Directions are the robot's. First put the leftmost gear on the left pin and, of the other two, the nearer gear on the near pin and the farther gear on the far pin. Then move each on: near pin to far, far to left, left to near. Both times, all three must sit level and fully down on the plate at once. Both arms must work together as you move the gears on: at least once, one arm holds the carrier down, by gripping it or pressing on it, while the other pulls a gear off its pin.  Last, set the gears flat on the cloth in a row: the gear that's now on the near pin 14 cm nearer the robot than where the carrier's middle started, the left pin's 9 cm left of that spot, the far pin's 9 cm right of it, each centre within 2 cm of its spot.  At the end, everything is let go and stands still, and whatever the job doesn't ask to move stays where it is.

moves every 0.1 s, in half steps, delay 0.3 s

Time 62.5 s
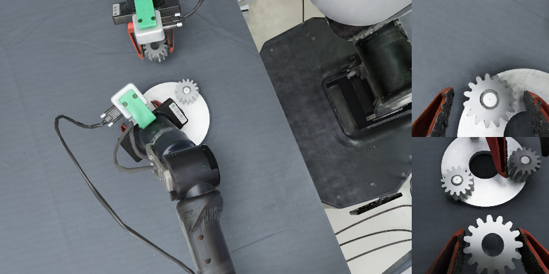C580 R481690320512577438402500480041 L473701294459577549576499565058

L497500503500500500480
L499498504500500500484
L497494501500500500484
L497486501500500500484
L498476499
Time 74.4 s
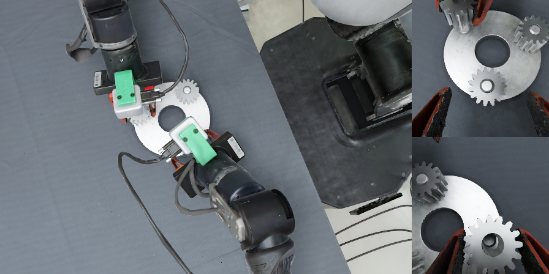C580 R474696293512578438402501481041 L496693279459577550577500563062

R505502498
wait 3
R500504500
R498508499
R497516501
R499522502
R502524501
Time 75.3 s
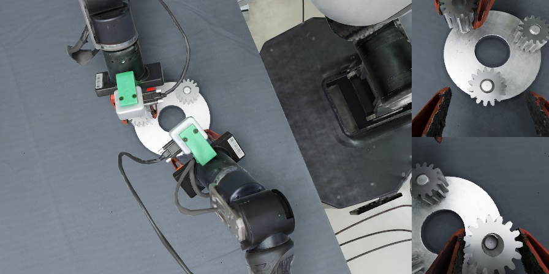C580 R474697293512577438402500481041 L496693279459577550577500563062

R502526501
R502522501
R502516501
R502506501500500500521
R502502501500500500521
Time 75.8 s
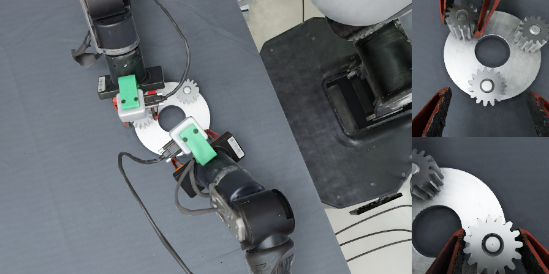C580 R474702293512577438402500481041 L496693279459577550577500563062

R501502503500500500515
R499502504
R498494506
R498488506
R496480511
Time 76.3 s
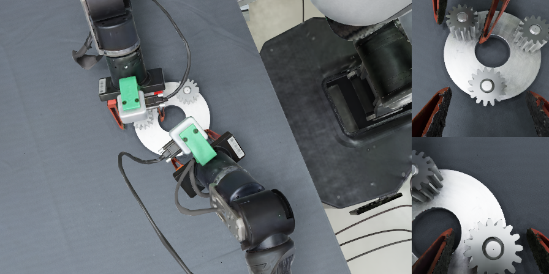C580 R474702292512576437402500480061 L496693279459577550577500563062

R492474516
R488472519
R488474521
R486478518
R488488515
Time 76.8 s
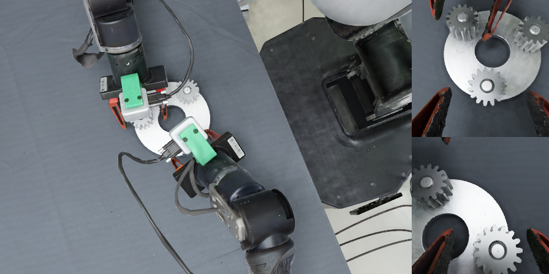C580 R476697292513575436402499479061 L496693279459577550577500563062

R489498513
R494502510
R494502510
R494502510
R492504510
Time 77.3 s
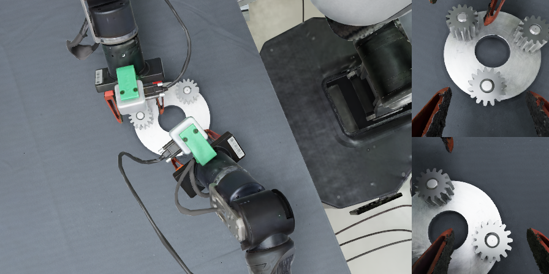C580 R475693293513576436402499479061 L496693279459577550577500563062

R495502507
R497502503
hold
hold
hold
R501506498 L497508503
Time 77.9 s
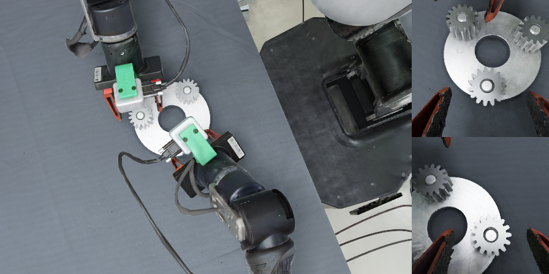C580 R474694295513576437402499480061 L496693279459577550577500563062

R500514494 L493516506
R503520493 L492520510
R505522491 L490520513
R511524489501498498495 L490518515502500501494
R510522487498496499495 L490520515502500501494
R512522485 L490520513
R511522487 L490520513
R511520487 L491516512
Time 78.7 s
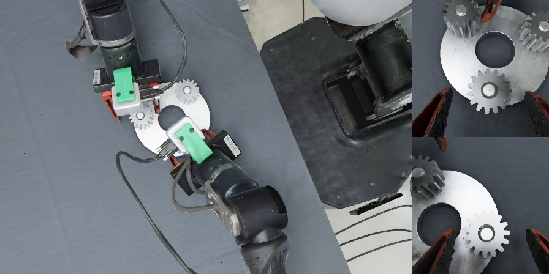C580 R473698294512577438402500481058 L494698281460577549577499564058

R511516489 L493512512
R510510491500498500468 L495506509499502502468
R508508495500498500468 L498504506499502502468
R507504494498498499482 L497502503499500502481
R505502493498498499484 L499500504500500500484
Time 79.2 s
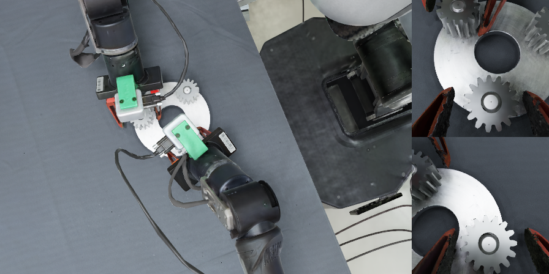C580 R473701293512577437402500481050 L493702283460577549576499564050

R503498497500498500484 L499494504499502502484
R503492497499500502484 L499488504501502503484
R503480497 L497478501
R504470495 L497468501
R502462494 L496462500
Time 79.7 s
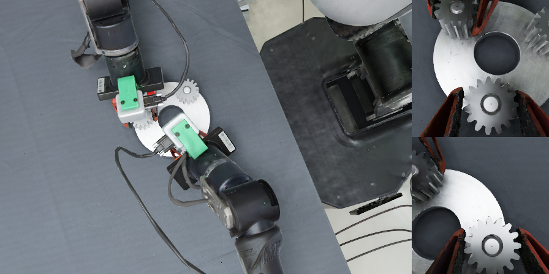C580 R474701293513577438402500480041 L493702283460577549577499564042

R500470494 L497470501
R500474494 L496470500
R502472494 L497468501
R502468494 L496462500
R500466494 L496462500
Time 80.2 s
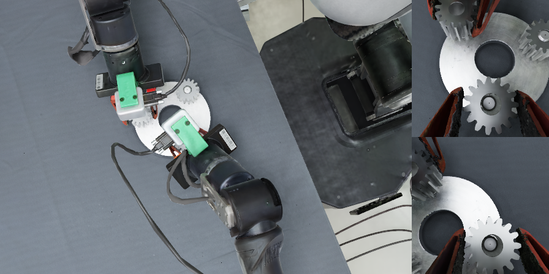C580 R474697293512578438402500480041 L493697283460577549577500564042

R500468496 L496464499
R500478494 L496476499
R500488494 L496488499
R502494494 L496494499
R502494494 L497494501
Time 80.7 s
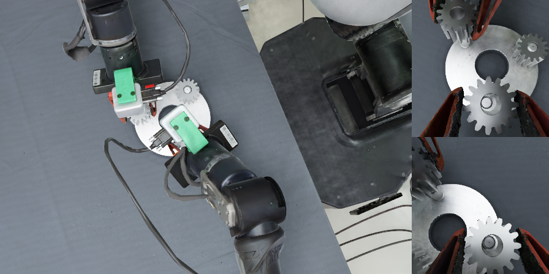C580 R474691293512578438402500480041 L493690283460577549577500564042

R502494494 L497494501
R502494494 L499496502
R501496496
hold
hold
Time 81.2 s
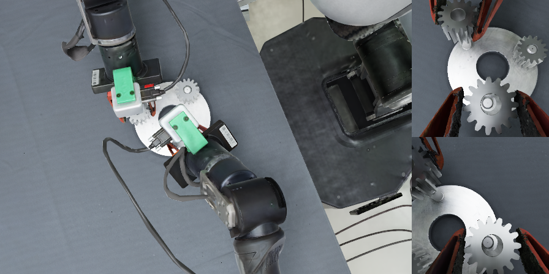C580 R474690292512577438402499480041 L492689283459577549577500564042

hold
L508504501498504499490
L533514502498512499490
L568530503497524497490
L599542504498530495490
L614542505500534494490
L619534508502536494490
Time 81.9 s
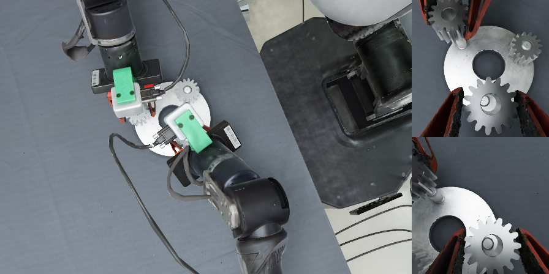C580 R474690292512577437402499480041 L496690283462577551581502558042

L611526507503532497490
L592518506503524497490
L562512505503514497490
L529504503503506497490
L510502502
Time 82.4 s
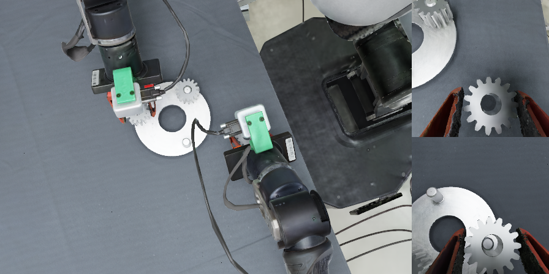C580 R474690292512577437402499480041 L521697285480578560595501531042

hold
hold
hold
R518504515500496500490
R560514555503486499490
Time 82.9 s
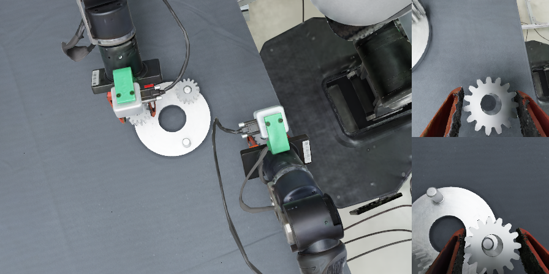C580 R474690292512577437402499480041 L527698286483577562596500527042

R613524608504478500490
R649522646505474498490
R660504652504474495490
R638488631504478495490
R590486589504488495490
R537496542
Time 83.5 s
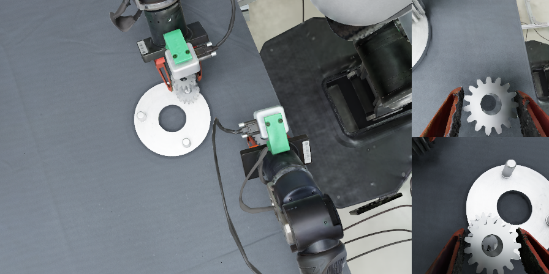C580 R497691311523577440407498462041 L527698286483577562596500527042

R509502516
R502504505
R503502503
R503502503
R503502503
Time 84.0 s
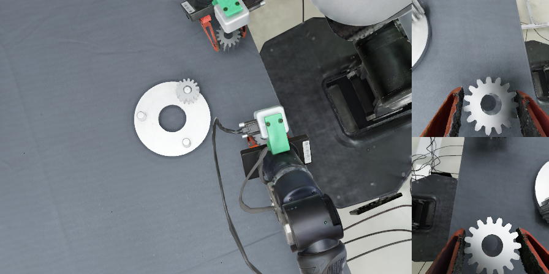C580 R512688325529577443411501455041 L527698286483577562596499527042

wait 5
R500512500 L500504500
R500522500 L500506500
R500530500 L500510500
R501530498 L500510500
R501530498 L500510500
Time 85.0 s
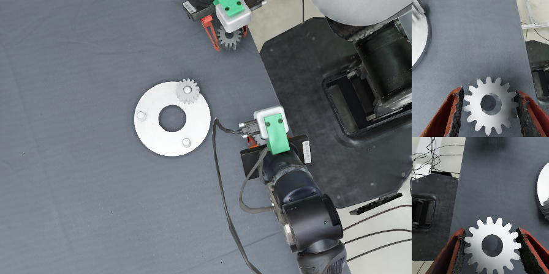C580 R512690325529577443411500455041 L527699286483577562596499527042

R503528497 L499508502
R504528495 L497508501
R504528495 L497510501
R504528495 L497510501
R504526495 L499510502
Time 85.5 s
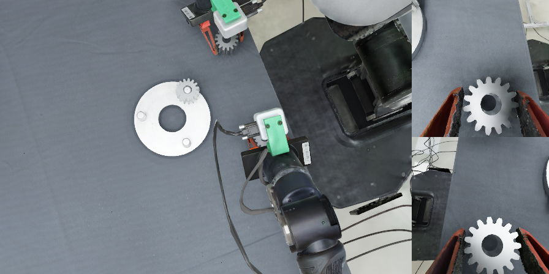C580 R512697326528578444411500455041 L527701285484577562596499527042

R504516495 L497504501
R504512495 L497504503
R502510494 L497506503
R502510494 L497508503
R502508494 L499506504
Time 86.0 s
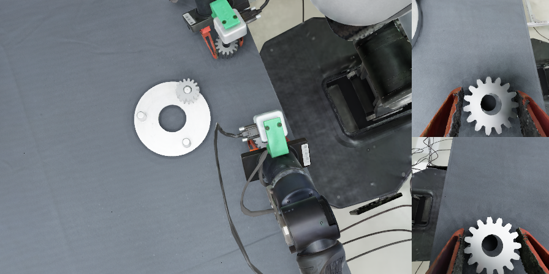C580 R512702326528578444411500455041 L527703285484577562596498527042

R502504494498498499521 L499502504499500502521
R501500496498500499521 L499502502499500502521
R501500498500500500515 L499500502497500501515
R500500500 L498498499
R500494500 L497490501
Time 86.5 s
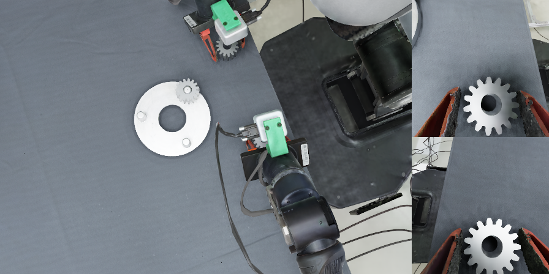C580 R512703326529577443411500455053 L527704286484577562596499527052

R498486499 L498484499
R494480504 L500478496
R489474506 L500474489
R487474512 L501474486
R486476514 L501476481
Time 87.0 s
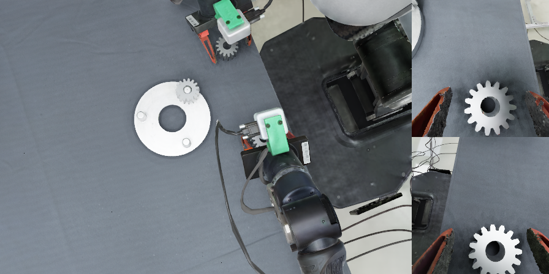C580 R514701325530576442411499454061 L527701286483576562596500527061

R487480512 L502480484
R488490508 L501490487
R492498505 L499498491
R494502504 L500502494
R495502502 L500502494
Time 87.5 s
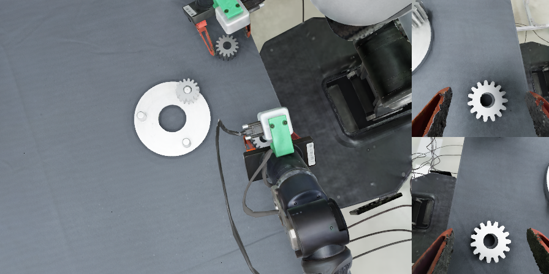C580 R512695326530576442411499454061 L528695285483576563597500526061

R495504502 L500502494
R495504502 L500502494
R495502502 L500502496
hold
hold
hold
